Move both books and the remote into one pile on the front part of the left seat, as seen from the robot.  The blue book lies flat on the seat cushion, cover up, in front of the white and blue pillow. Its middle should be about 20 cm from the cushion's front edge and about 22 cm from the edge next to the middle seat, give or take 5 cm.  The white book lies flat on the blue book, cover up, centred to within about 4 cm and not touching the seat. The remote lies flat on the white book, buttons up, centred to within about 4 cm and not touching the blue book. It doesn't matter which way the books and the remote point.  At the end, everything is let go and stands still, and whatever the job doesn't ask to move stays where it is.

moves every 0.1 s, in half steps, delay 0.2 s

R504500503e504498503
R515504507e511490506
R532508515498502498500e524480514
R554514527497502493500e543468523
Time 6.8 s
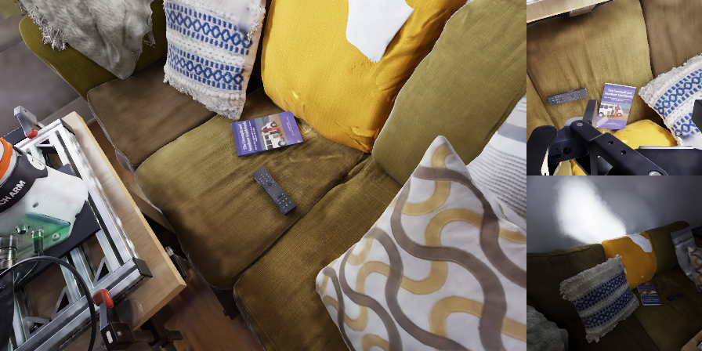C560 R430520339483597516460479589087e337458274

R576522541495504493500e563454535
R595530552493504491500e583444548
R613540563489504490500e603436562
R628550574488504488500e623434575
R638564586488502488500e639436590
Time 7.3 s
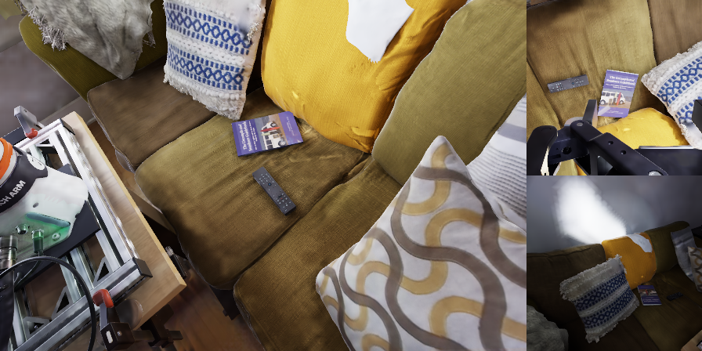C560 R442525346489598516461481590087e345452279

R646580597488502486500e653444602
R649598606486500486500e663454616
R650616612487500484500e671470628
R644634621488498484500e678488639
R637654626490496484500e678510647
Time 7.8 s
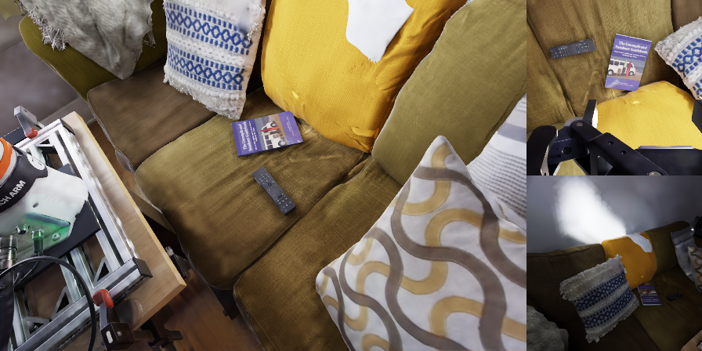C560 R466541362500599512460489591087e368444294

R626672630492494485500e677532653
R612688630495492483500e673554656
R596702629497492483500e663576655
R577712624499490484500e651596653
R557720619501490484500e638616647
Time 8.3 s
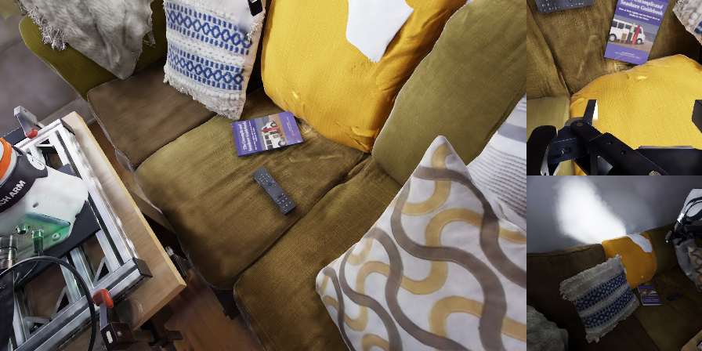C560 R486572384510599510454496589087e396448319

R539722610502488486500e623630640
R520724601504488487500e608644629
R501720591508488489500e592652617
R485712579510488489500e576656604
R473700566510490491500e560654591
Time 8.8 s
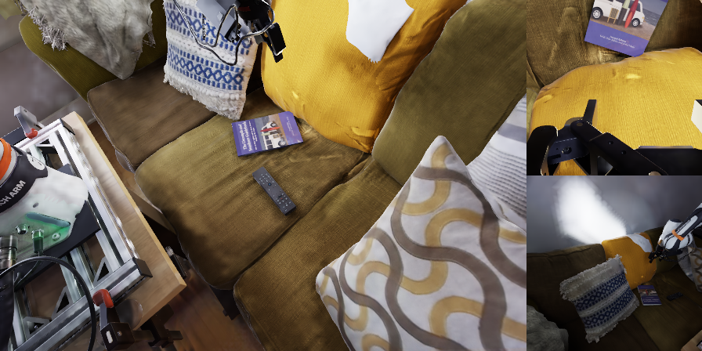C560 R489614402518598512447499585087e418468343

R465684555511490492500e546650577
R460666546511492494500e534642562
R460644536511494496500e526630551
R461622528511494496500e518614539
R468598523511496496500e511596530
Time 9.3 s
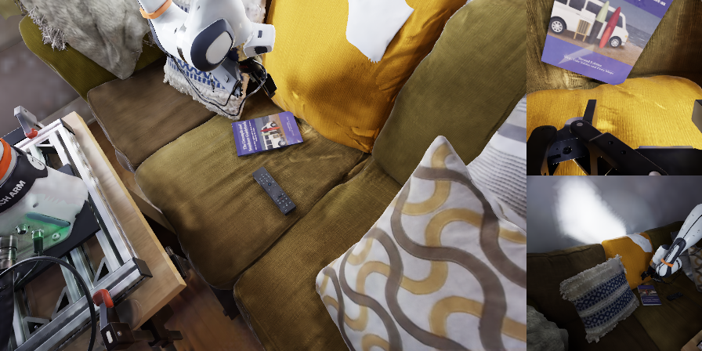C560 R479648409520596519441496580087e427493357

R476574520509498497500e507576521
R487548518507498497500e504552515
R501524516e501530508
R508506515
R510498514
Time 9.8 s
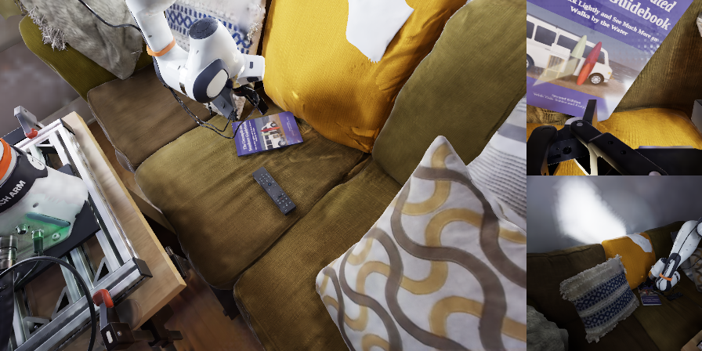C560 R472663410520595523438494579087e429506361

R510496514
R506496511
R507498509
R505498507
R503500505
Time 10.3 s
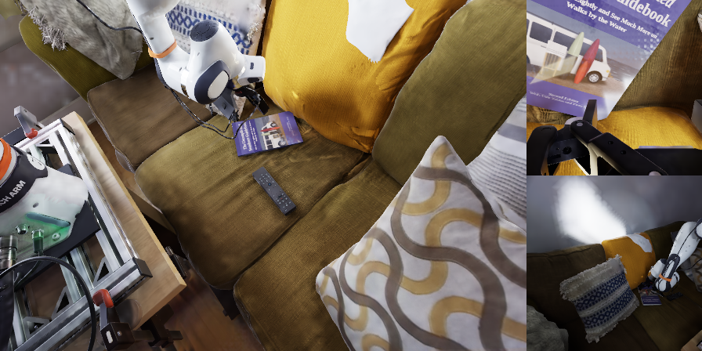C560 R473663411521595524438494578087e429508362

hold
hold
hold
hold
hold
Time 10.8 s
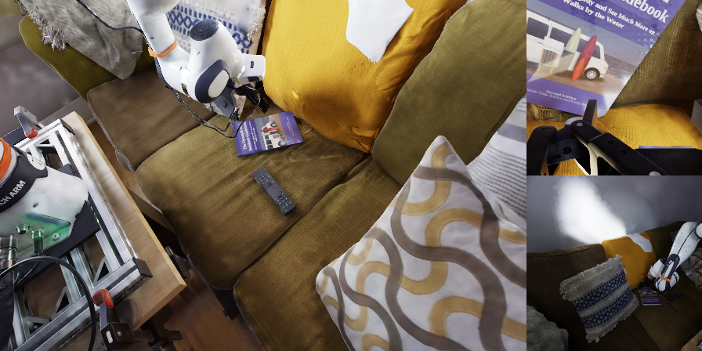C560 R473663412521595524439493579087e429508362

hold
hold
R504514513500500500471
R508528528500500500471
R510542538500500500460
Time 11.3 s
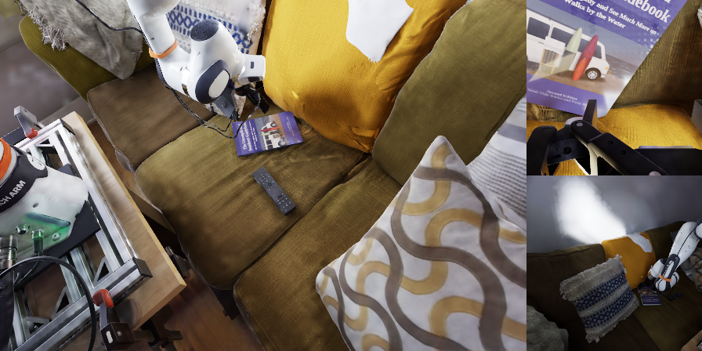C560 R474663412521595524438494579084e429509362

R511552544498500502460
R513558547498502502460
R515558547498502502460
R513564533498502502460
R511566518496502501461
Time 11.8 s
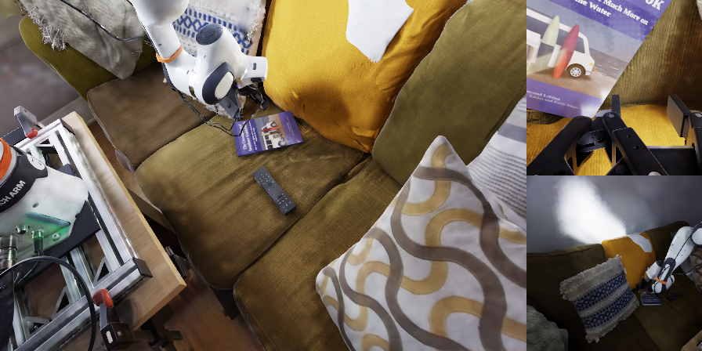C560 R475671420522594526438493578034e428518364

R509564506495502503470
R508546501495504503479
R508538501497504504488
R506532501
R506530501
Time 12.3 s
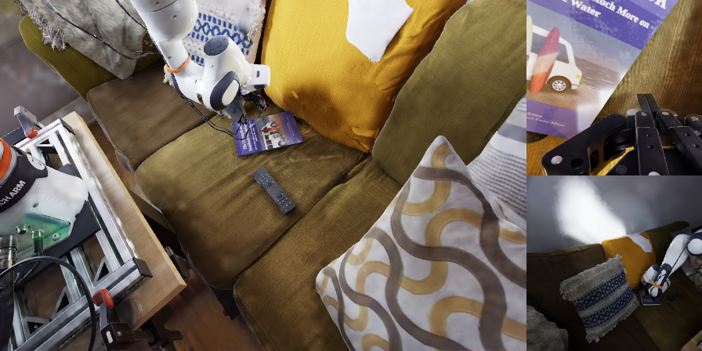C560 R476679422522594526438493578000e427527365

R504524499
R504524499495504503500
R503524496495504503500
R503524496495504503500
R501526496495504503500
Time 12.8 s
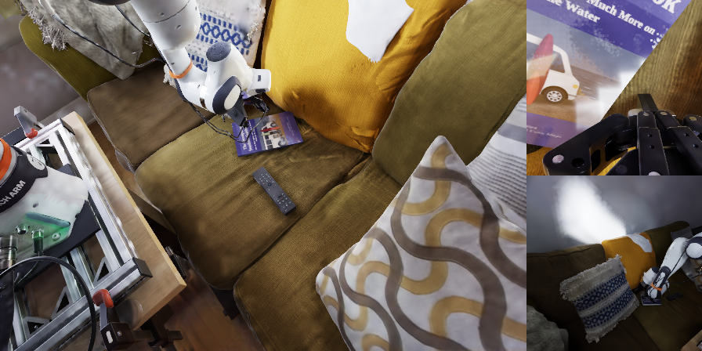C560 R476683423522594526438493578000e427531365

R499524494495504503500
R499524494495504503500
R499524494495504503500
R497524491495504505500
R497524491495504505500
R497524491495504505500
R497524491495504505500
R497524491495504505500
R497524491495504505500
R497524491495504505500
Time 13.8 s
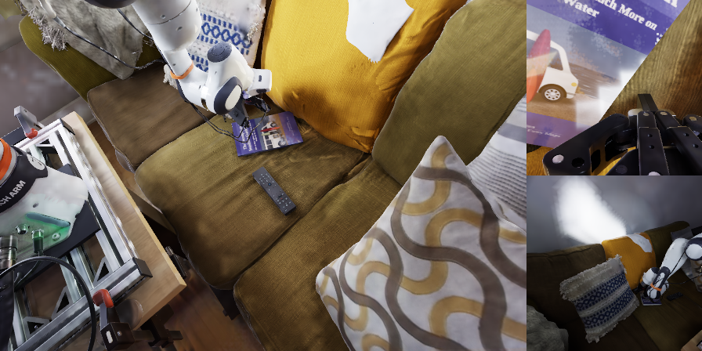C560 R477683423523594526438493578000e427532365

R495524491495504505500
R495524491495504505500
R495524491495504505500
R498516489495504505500
R498508489495504505500
R498506486495504505500
R499504480495504505500
R499506471495504505500
R498508465495504505500
R497510457495504505500
R496512449495504505500
R497512435495504505500
R494514424495502505500
R490514413493502507500
R485514408491500507500
R481514422491498507500
R477508429493498507500
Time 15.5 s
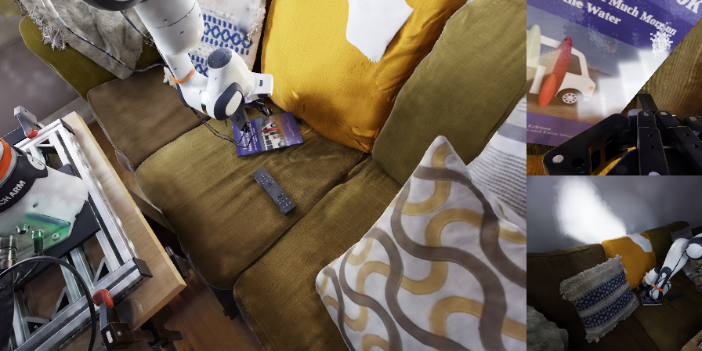C560 R479683417524593527439493579000e429531363

R478508427490498509500
R478508423490498509500
R479508430490498509500
R481508432490498509500
R481508434491498507500
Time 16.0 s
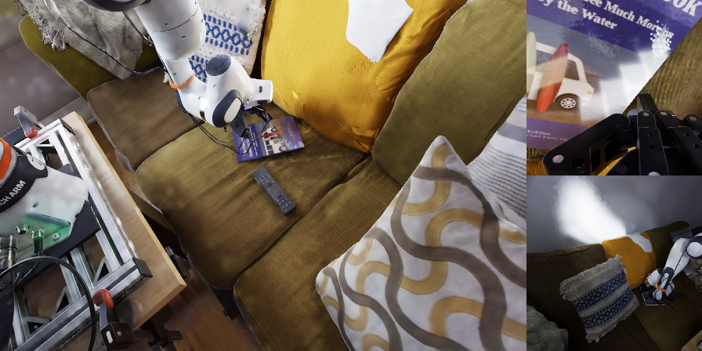C560 R478683413524593528439492579000e431531362

R479506432491498507500
R479506430491498507500
R479506430490498509500
R480506436490498509500
R481506442490498509500
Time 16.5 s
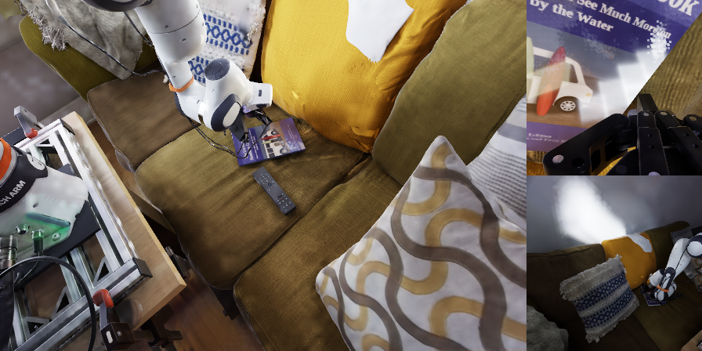C560 R478683410525593528439492579000e432530361

R483506446490498509500
R482506452491498507500
R481506454491498507500
R481504456491498507500
R483504459491498507500
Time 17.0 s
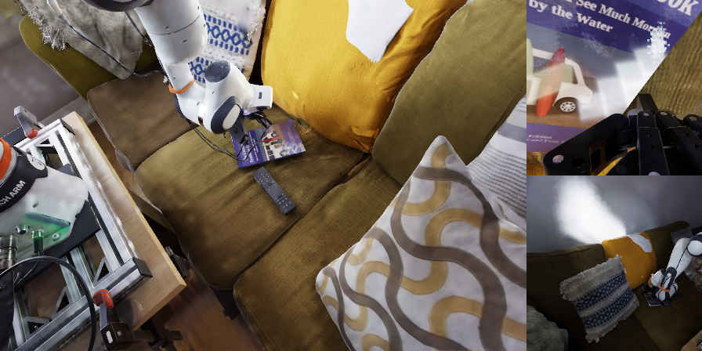C560 R478684407524593527439492579000e433530360

R485506467493498507500
R487504478495500505500
R488504486495500505500
R491504492
R493504495
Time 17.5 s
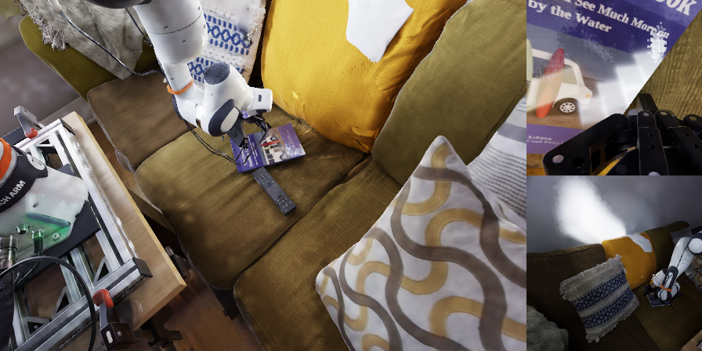C560 R476684403522594525438493579000e434528359

R494504497
hold
hold
hold
hold
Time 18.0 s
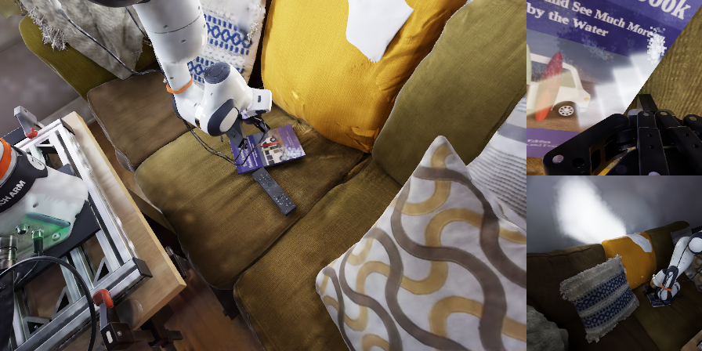C560 R475684402521595524439494579000e434528359

hold
hold
R497480508
R490460513
R490428509
R497398508
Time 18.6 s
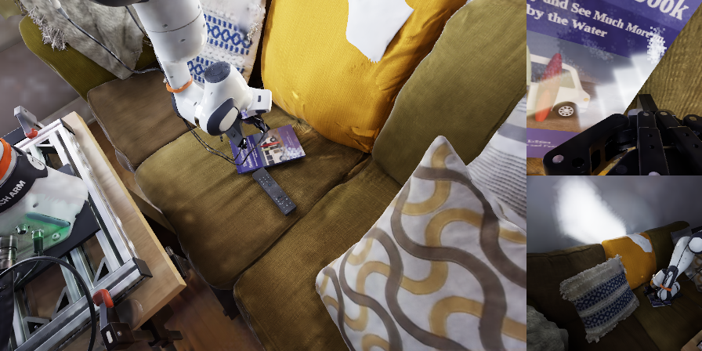C560 R474684402520595523439494579000e434525359

R533400499496510497514
R564412492492520501514
R563436498494520499511
R575454498492524499518
R584470496492528499515
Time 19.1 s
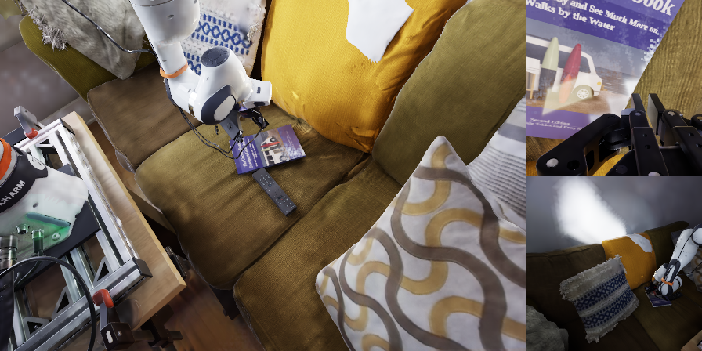C560 R478673397518597516444497583014e434516358

R579478501492526497515
R592478507492528497525
R593480513492528497516
R592480517493528495515
R577480527497520491507
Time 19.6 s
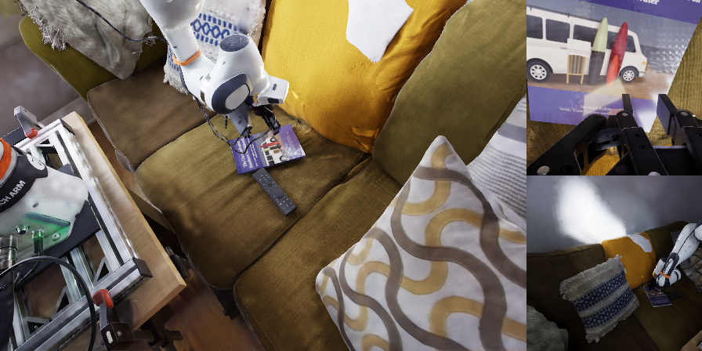C560 R487672390515599504457502590037e434512357

R570484530497516491515
R562488531497516491515
R562490531497516491512
R562490532500514490500
R559492534500512488500
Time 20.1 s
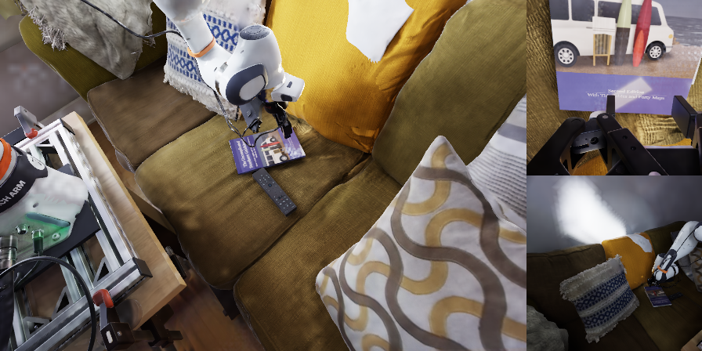C560 R495670387512599497467507594059e435512357

R557494534500510488500
R555494533500510488500
R555494533500508488500
R553494535500508488500
R548494538502506488500
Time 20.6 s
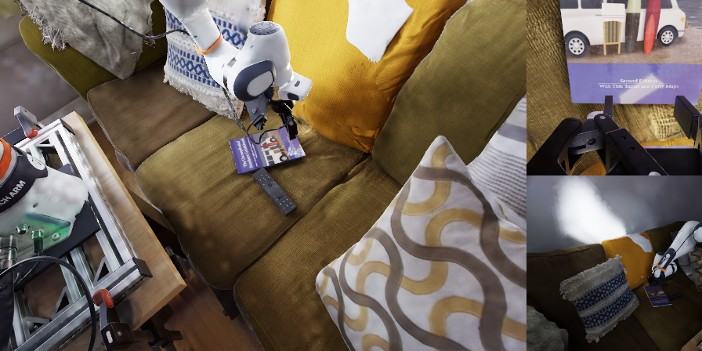C560 R499670385511599494472509596059e435513357

R542494539502504488500
R538492541504504488500
R536492540504504487500
R536492540504504487500
R536492540504502487500
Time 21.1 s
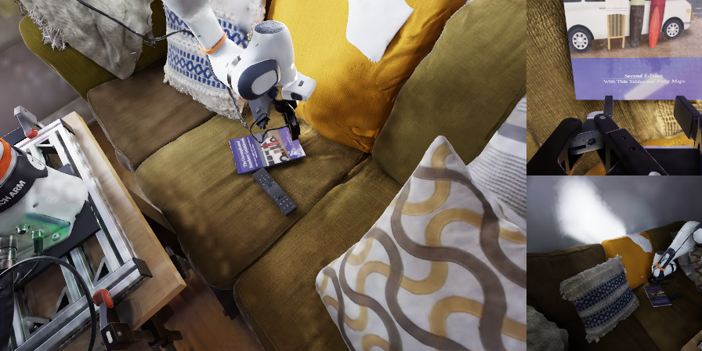C560 R501670385511599493474510596059e435515358

R533492536504502488500
R524496526504500490500
R516500513501500494500
R510502504
R504502499
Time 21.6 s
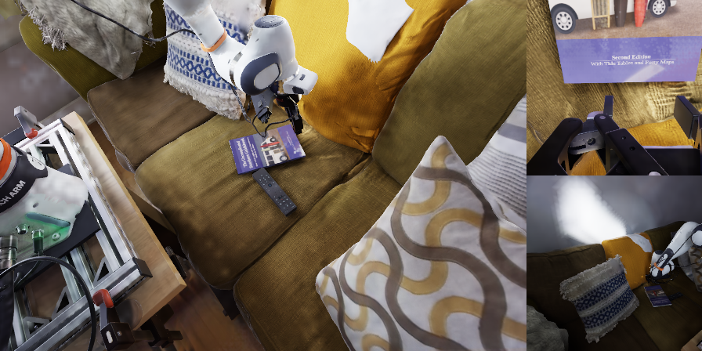C560 R504669390515599494475510596059e433516359

hold
hold
R498496498
R498496498
R498496498
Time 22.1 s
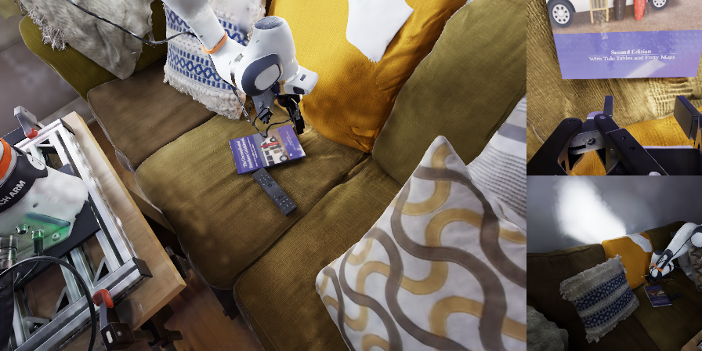C560 R505670390517598494475510596059e433518359

R498496498
R498496498
R498496498
R498496498
R506518503503500496500
R513540508503500494500
R513540508503500494500
R516554511503500492500
R520556515504498490500
R524554516504498490500
R522548516503498492500
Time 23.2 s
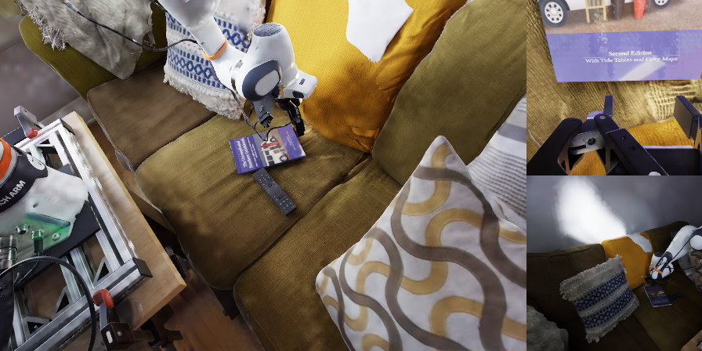C560 R506674390519598495475509596059e433522359

R518542513501500494500
R514536512
R512532512
R511532510
R509532508
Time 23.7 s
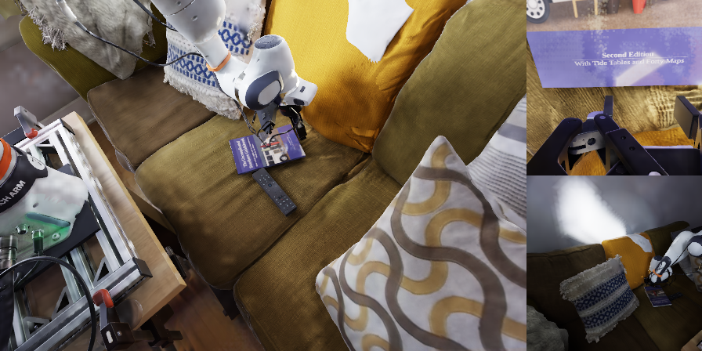C560 R508680391522598496475509596059e433529359

R507532507
R505528505
R505522505
R505516505
R505512505
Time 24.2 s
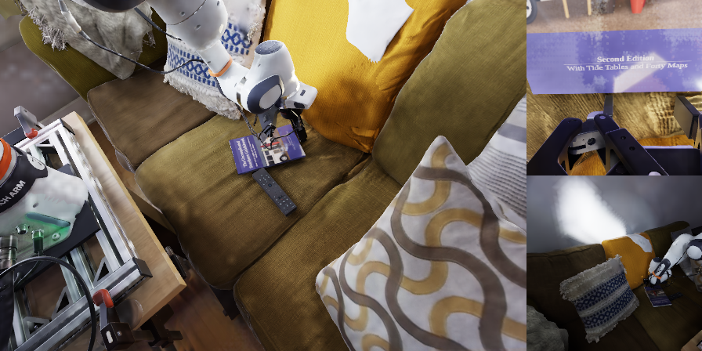C560 R508684392522597497475509596059e433533359

R505510505
R503510505
R502510502
R500508502
R500506502
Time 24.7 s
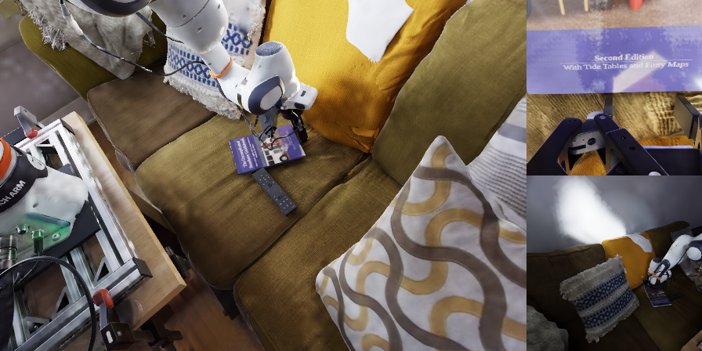C560 R509685392523597497475509596059e433534359

hold
hold
hold
R485502495500498502500
R471500493500496502500
